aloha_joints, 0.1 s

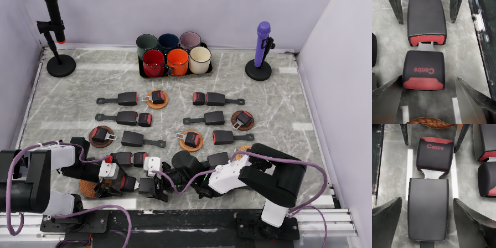R joints 64 103 32 41 -25 -12, 120 82 36, -2 90 -45, 100 2 0, 69. L joints 0 81 20 -43 64 102, 125 173 28, -8 -91 -41, -100 7 4, 68. Camera -165 12 963, 49 -4 -87, 2 -100 6
[0.009, 1.419, 0.352, -0.747, 1.123, 1.780, 0.77, 1.113, 1.793, 0.562, 0.708, -0.429, -0.215, 0.77]

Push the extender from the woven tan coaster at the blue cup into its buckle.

[-0.001, 1.426, 0.370, -0.741, 1.096, 1.805, 0.72, 1.111, 1.815, 0.541, 0.729, -0.422, -0.224, 0.73]
